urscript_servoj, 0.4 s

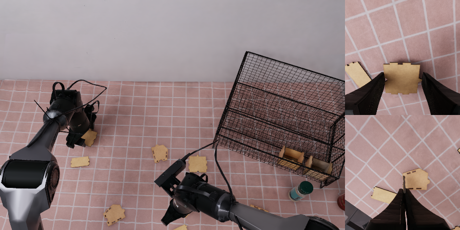R joints 54 101 -63 -1 51 11, 193 -21 69, 3 5 -100, 70 -71 -1, 2. L joints -3 125 -93 -1 61 -74, 426 283 32, -1 0 -100, 95 -32 -1, 57. Camera 18 8 939, 47 0 -88, 0 -100 1
servoj([0.9385, 1.7613, -1.1027, -0.0232, 0.8935, 0.1890]) # right
rq_move(250) # right
servoj([-0.0437, 2.1790, -1.6150, -0.0213, 1.0721, -1.2833]) # left
rq_move(109) # left

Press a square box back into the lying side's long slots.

servoj([0.9334, 1.7864, -1.0842, -0.0302, 0.8588, 0.1834]) # right
rq_move(255) # right
rq_move(137) # left
